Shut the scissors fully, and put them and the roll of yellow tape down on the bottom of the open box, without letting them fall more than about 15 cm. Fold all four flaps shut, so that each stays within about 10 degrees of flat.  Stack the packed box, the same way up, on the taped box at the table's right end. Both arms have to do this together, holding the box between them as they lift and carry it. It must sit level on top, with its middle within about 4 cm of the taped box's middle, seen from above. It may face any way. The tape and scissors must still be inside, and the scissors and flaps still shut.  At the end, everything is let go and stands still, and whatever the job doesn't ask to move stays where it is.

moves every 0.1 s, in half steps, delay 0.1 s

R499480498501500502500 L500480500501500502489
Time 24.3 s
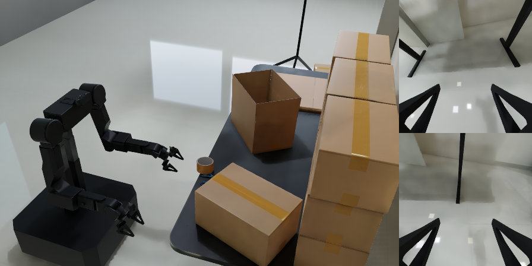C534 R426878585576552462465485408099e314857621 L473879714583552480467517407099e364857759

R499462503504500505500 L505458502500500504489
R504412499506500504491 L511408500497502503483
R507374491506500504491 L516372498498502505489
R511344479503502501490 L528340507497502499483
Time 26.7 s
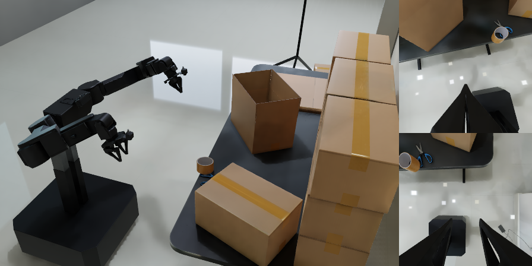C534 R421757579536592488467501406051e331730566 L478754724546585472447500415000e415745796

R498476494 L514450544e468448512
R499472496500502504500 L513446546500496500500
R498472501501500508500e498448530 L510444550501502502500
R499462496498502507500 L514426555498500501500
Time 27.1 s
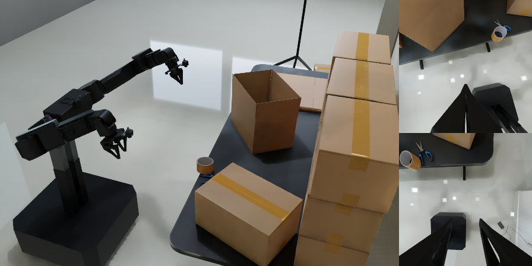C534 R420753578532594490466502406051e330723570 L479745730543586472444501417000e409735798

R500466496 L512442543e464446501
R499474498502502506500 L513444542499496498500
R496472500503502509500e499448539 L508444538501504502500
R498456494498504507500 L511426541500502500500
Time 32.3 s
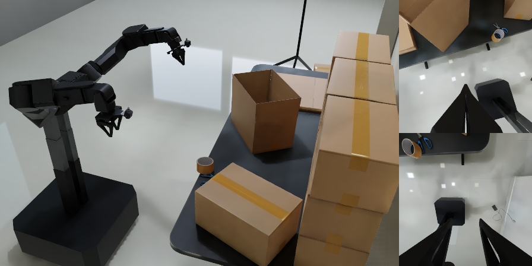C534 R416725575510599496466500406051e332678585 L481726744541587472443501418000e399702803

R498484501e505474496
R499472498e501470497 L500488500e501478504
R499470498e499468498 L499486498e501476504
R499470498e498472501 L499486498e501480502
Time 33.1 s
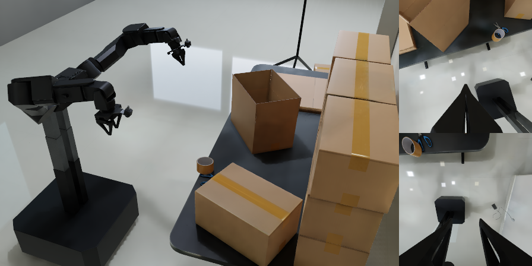C534 R415722575508600497466500406051e332674584 L481726744541587472443501418000e400699805

R498484501e506474498 L498494501e502482506
R500472500e500470500 L500486500e501476504
R499468498e500468500 L499482496e503474501
R497466499e496472501 L499482498e501478502
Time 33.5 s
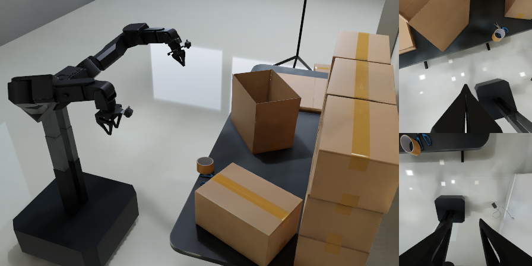C534 R415722575507600498466500406051e333672583 L481727744541587472443501418000e400698805

R495488498501500504500e500480496 L498486501e501482504
R495494498 L500484500
R497494497 L501484497
R497488497 L503490497
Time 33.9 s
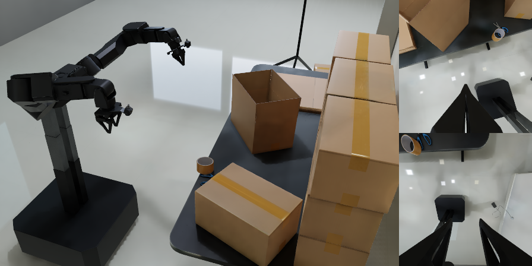C534 R415720575506600498466500406051e333670583 L481727744541587472443500418000e400697806

R497484499e503474497 L499494498
R497478499e501472497 L498492501
R497476499e501470497 L498490501
R499476496e499476498 L500490500
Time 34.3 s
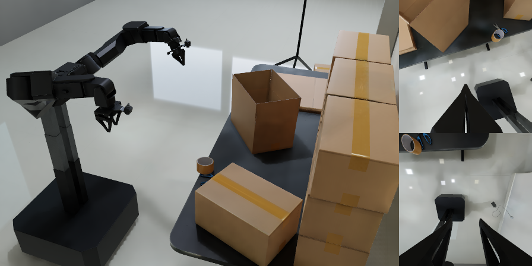C534 R415718575506600498466500406051e333668583 L481726744541586471442500418000e400695806

R494496496502500506500e504484492 L500492500
R496502495502500506500 L500492500
R495498498
R497486499
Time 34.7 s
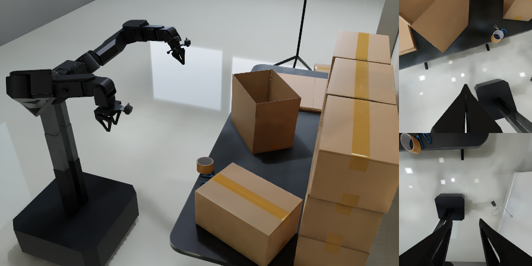C534 R414717575504600499466500406051e334665582 L481725743542586471442500418000e400693807

R497482499e503474497
R497476499e501472497
R497470499e497474499 L500496500
R497488497501502504500e502480495 L501494502
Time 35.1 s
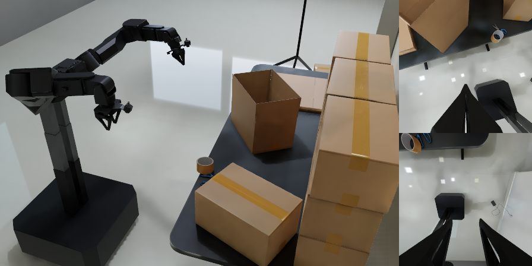C534 R414715575504600499466500406051e334663582 L481726743542586471442500418000e400691807

R497488497 L499496503
R497486499 L499494503
R497474499
R495490498
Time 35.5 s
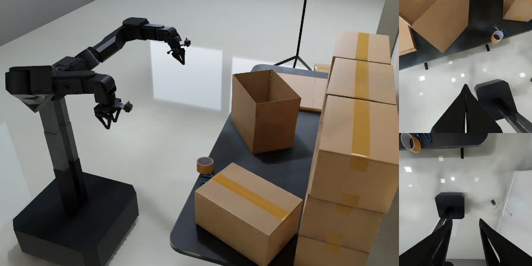C534 R414714575502600499466500406051e335661582 L481725743542586471442500418000e400689807

R495490498
R497488499
R497482499
R497502499
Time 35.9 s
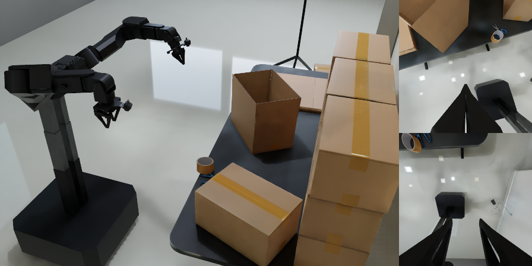C534 R414713575502600499466500406051e334660581 L481725743542586471442500418000e401688807

R497522499
R497542499
R496548501e504544458
R496542501e503548456
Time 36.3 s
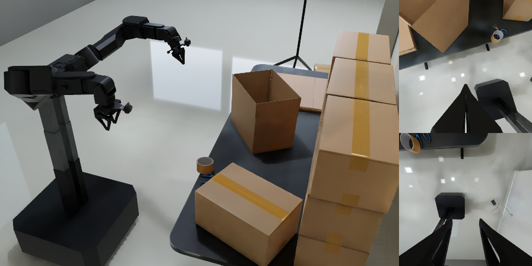C534 R414717573502600497465498406051e334661580 L481725743541586471442500418000e401687807

R500534513508496499500
R501518508
R503510508e502520482
R501510504e502520482
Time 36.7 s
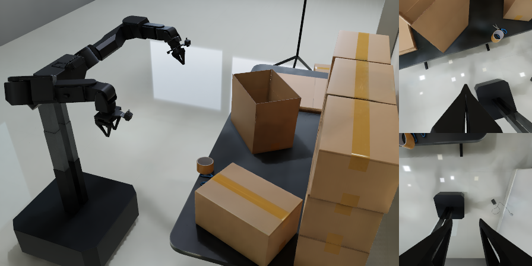C534 R413723574501600498465499406051e335667575 L481725744541587471442500418000e401687807

R500516506
R501512504
R501512504
R500512504
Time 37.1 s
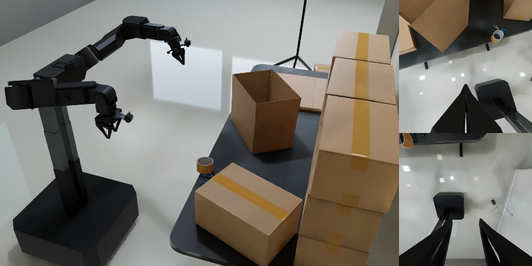C534 R413726574501600499466499406051e335670573 L481725744541587471442500418000e401687807

R499508503
Re501508491
hold
hold
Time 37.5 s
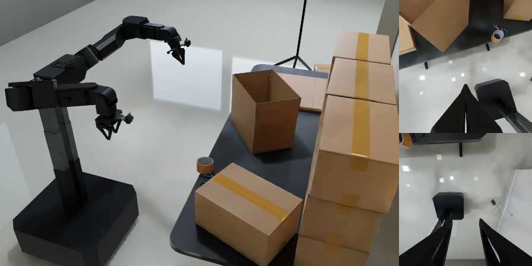C534 R413727574501600499466499406051e335671572 L481725744541587471442500418000e401687808

hold
R501498504
hold
hold
hold
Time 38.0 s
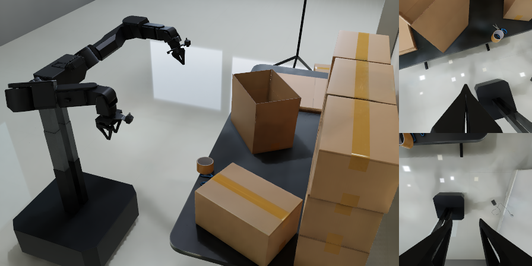C534 R414727574501600499466499406051e336671572 L481725744541587471442500418000e401687808

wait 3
B505502503
B509503506
B514505508
B518506509
B519507510
B519507510
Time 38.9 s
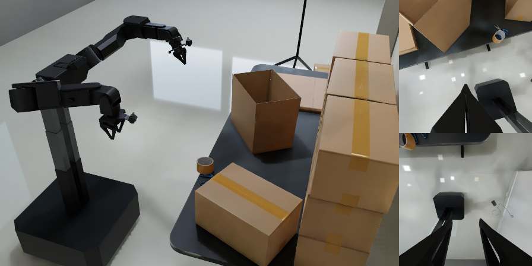C534 R418727575501600499467500406051e339671572 L483725746542587472443500418000e402687809

B519507510
B519507510
B519507510
B519507510
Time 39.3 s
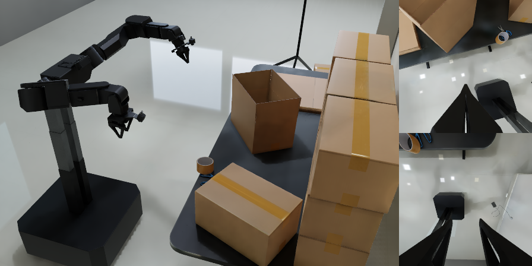C534 R426727578501600499469500405051e347671573 L487725749542587473445500416000e405687810

B519507510
B519507510
B520507510
B520507510
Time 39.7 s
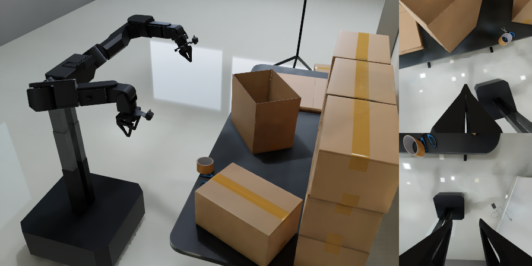C534 R433727580501600499471500404051e355671573 L491725753543587474447500415000e407687812

B520507510
B519507510
B519507510
B519507510
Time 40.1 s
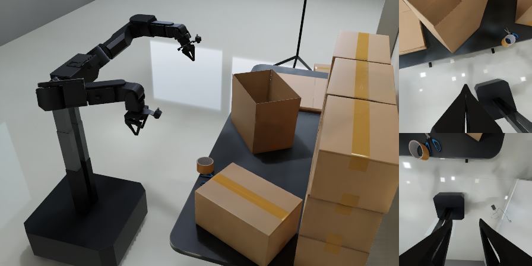C534 R441727583501600499473500404051e363671574 L495725757543587475449500414000e410687814

B519506510
B519506510
B519506510
B519507510
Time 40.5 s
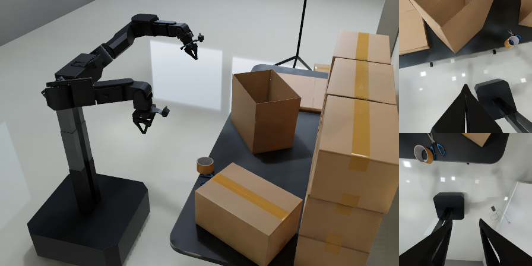C534 R448727585501600499475500403051e370671575 L498725761544587476451500413000e413687817

B519507510
B519507510
B520507510
B520507510
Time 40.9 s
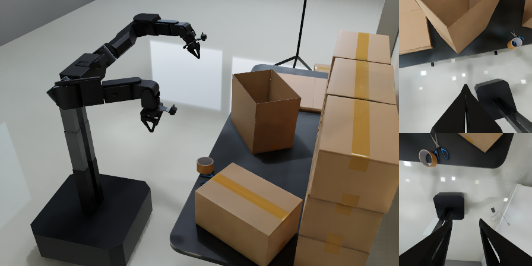C534 R455727588501600499477500403051e378671577 L502725765544587477452500412000e415687819

B520507510
B519507510
B519507510
B519507510
